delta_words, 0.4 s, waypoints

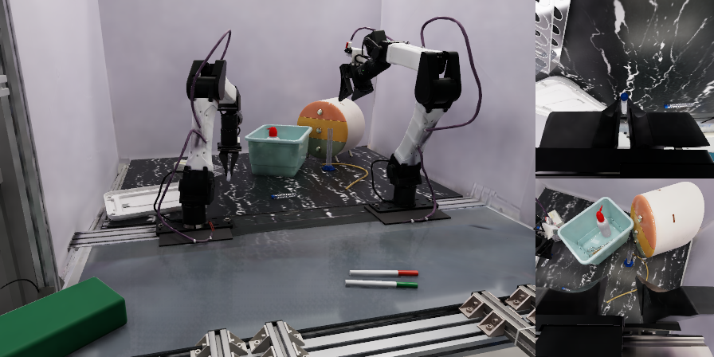R 279 157 1415, -48 49 73, 84 1 55, 58. L -132 399 1302, -1 100 -5, 100 1 6, 11. Camera 456, 0 31 95, 100 0 0

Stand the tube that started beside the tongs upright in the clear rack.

R right 0 tipaway 0 L left 15 up 37 away 34 tipaway 24 ccw 5 tipleft 6 close 11
